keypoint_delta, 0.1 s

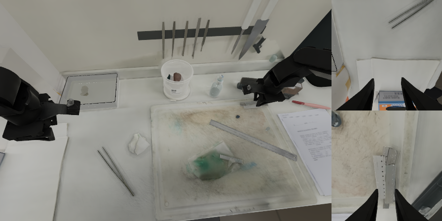R 391 511 343, 1 100 1, -5 -1 100, 25. L -301 366 152, -8 100 -2, 23 0 -97, 42. Base. Camera 543, 1 86 51, 100 -1 0

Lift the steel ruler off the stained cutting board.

R501501500501500494500501503 L500500500501500496499500504 B500500500
